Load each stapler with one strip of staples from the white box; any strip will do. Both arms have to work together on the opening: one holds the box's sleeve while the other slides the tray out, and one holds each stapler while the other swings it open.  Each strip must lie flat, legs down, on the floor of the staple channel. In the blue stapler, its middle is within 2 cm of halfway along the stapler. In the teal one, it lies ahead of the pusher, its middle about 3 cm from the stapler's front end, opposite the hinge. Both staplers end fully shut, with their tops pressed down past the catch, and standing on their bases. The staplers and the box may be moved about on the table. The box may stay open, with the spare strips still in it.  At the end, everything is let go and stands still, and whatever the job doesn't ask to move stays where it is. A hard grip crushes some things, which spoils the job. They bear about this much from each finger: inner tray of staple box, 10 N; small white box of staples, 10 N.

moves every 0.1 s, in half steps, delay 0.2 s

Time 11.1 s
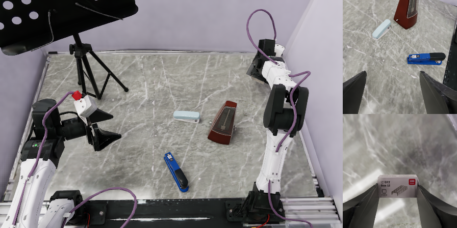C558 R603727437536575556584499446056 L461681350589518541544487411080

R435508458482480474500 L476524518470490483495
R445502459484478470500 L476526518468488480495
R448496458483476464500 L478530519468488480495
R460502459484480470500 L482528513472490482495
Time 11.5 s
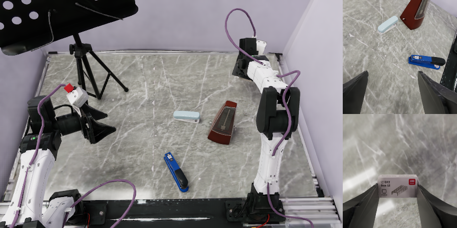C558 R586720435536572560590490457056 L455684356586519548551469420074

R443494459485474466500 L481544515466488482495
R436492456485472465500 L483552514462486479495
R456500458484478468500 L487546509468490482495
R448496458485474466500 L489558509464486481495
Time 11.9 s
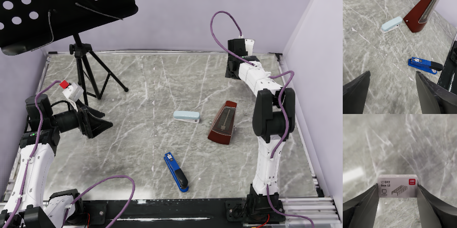C558 R578717431539569561592477467056 L452687360584519552554457428068

R444494455486472463500 L494560507464482481495
R462502458485478466500 L494552505471484485495
R449498454485476465500 L501562502465480484495
R442494454486474463500 L506562500463478483495
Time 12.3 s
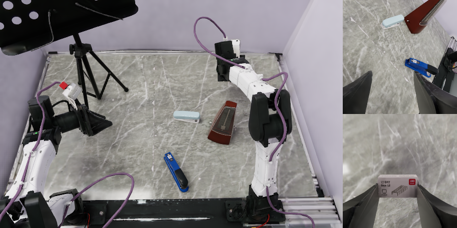C558 R569714427540565564591464479056 L450694362582521553554442439062

R462500458487480467500 L509556496468480487495
R451500453485478466500 L514554494467480486495
R448498448485476465500 L519550491469480485495
R455502447485480466500 L520550489471482485495
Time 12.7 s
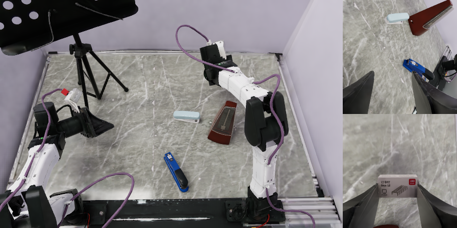C558 R560711423540562568588453491056 L451701362578524558555431454056

R442502440486482469500 L521552485468480487495
R439500439487486473500 L520544487470480487495
R440502435486488475500 L523544486468480487495
R436500434489492480500 L524546482469478485500
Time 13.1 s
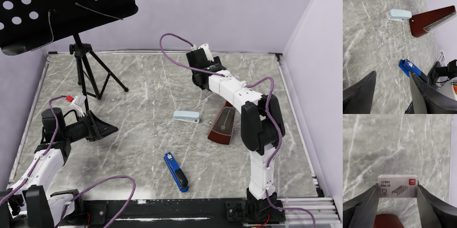C558 R550708418540559570583444501056 L454708361576527560553422468050

R434496433492498485500 L524542482469478485500
R433490437496502491500 L526542482471476485500
R457494454498506493500 L515528490480482490500
R458508450495504494500 L515526490480480490500
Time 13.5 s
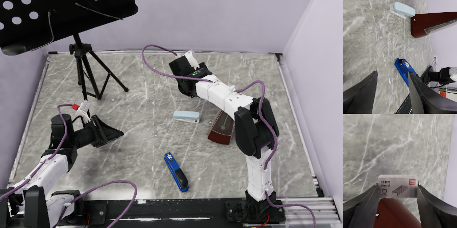C558 R538707409539559571578438508056 L458714358573532561550415485047

R457522446491500495500 L516528488478480489500
R443524438488496497500 L523536479474480488500
R450522450490496497500 L516532482479482492500
R446526449486490504500 L518532482476478489500
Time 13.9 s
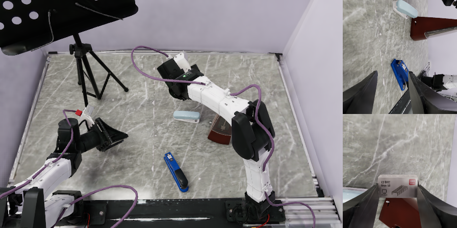C558 R531704404538559571579440507056 L461717357570534562547412495047

R448534448485484510500 L522534481472476488500
R456536452483484510500 L520534481474478488500
R442540440480476517500 L523540478469476485500
R433540431479470523500 L525544480465470484500
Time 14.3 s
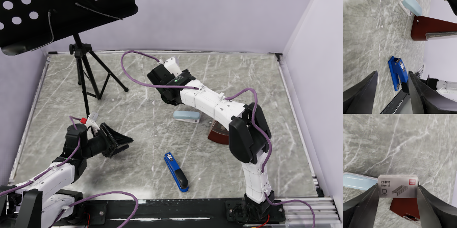C558 R522704397531562572581443513056 L466722353568540561542410511047

R448538443482474520500 L520538481472476488500
R440540441481470524500 L507526490481480493500
R432546441480468525500 L491510504493482496500
R446546449482472520500 L488508505497488497500
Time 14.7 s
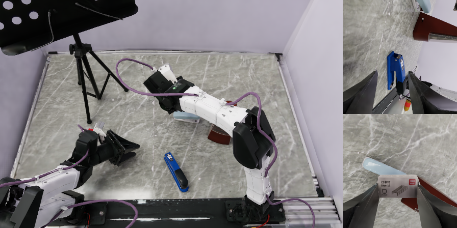C558 R514706390517568571584453525056 L472727349567545560536411528047

R438550442481468522500 L490508499499492498500
R432554439482464526500 L493510496
R447550447484470520500 L493510496
R440552441483466522500 L494506498
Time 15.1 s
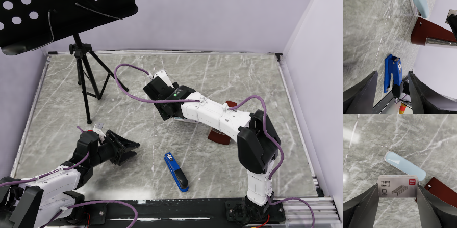C558 R507709384501574568586465537056 L471727350564545562533411531047

R432554441484464527500
R446552449486468521500
R442556442485466523500
R434556439484464527500
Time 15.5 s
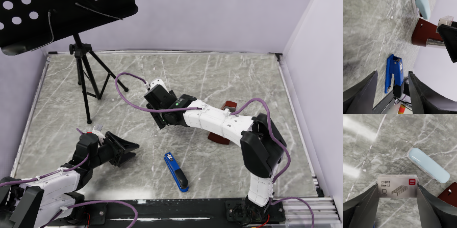C558 R501715377485577562584477549056 L471728349564545563532411532047

R445552445487468523500
R442558440488468521500
R442558442490472520500
R444560440491474518500
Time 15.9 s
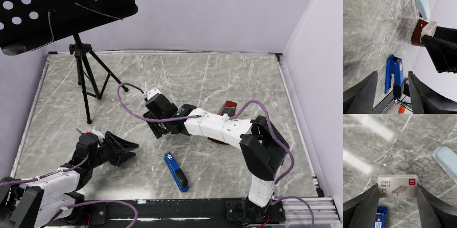C558 R495720371472578556581488558056 L471728349563545563532411532047

R450556444491476516500
R462544458492482512500
R472548473494486507500
R480554482493490502500
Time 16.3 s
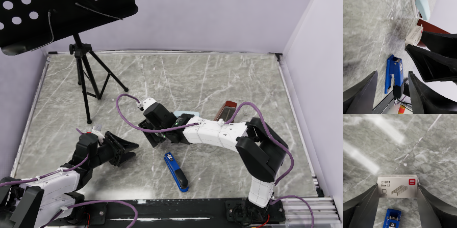C558 R488726364459576550575496566056 L471728349563545563532411532047

R484564485494492500500
R490572483491492495500
R495580482490492493500
R495580480490492493500
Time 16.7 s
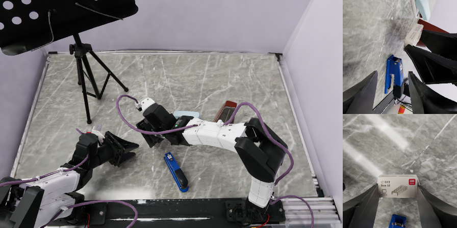C558 R485725365454573551574499568056 L471728349563545563532411532047

R497576480490492493500
R497576480490492493500
R500572479490492493500
R502566480490494493500
